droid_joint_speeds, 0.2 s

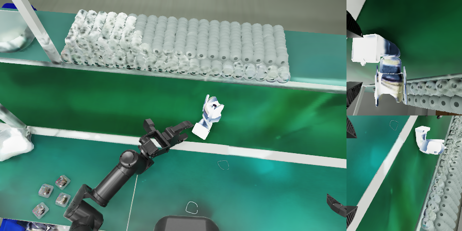R joints 29 -35 -76 -122 -9 50 93, 264 -557 228, 73 37 -57, 46 -89 2, 94. L joints -37 27 -45 -95 139 9 37, 559 -56 99, 51 -75 -42, 33 -28 90, 69. Camera 79 24 1096, 49 0 -87, -1 -100 0

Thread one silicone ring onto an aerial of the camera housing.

[0.00, 0.00, 0.00, 0.00, 0.00, 0.00, 0.00, 0.00, 0.03, 0.10, 0.08, -0.20, 0.07, -0.05, 0.11, 0.26]
